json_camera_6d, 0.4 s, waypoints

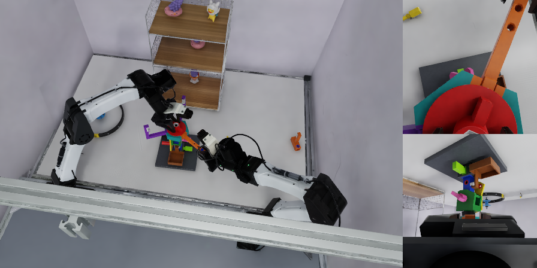R 2 62 1185, -66 -22 72, -66 63 -41, 28. L -100 -32 1214, 45 65 61, -35 76 -55, 43. Camera 1202, 1 -54 -84
{"right": {"position": [0.002, 0.062, 1.185], "rotation": [0.363, 0.749, 0.555, -0.663, 0.626, -0.412], "gripper": 0.028}, "left": {"position": [-0.100, -0.032, 1.214], "rotation": [0.821, -0.030, -0.570, -0.354, 0.757, -0.549], "gripper": 0.043}}

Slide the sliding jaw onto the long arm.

{"right": {"position": [-0.003, 0.025, 1.143], "rotation": [0.246, 0.777, 0.579, -0.560, 0.601, -0.570], "gripper": 0.029}, "left": {"position": [-0.105, -0.056, 1.152], "rotation": [0.858, -0.187, -0.478, -0.094, 0.859, -0.504], "gripper": 0.044}}
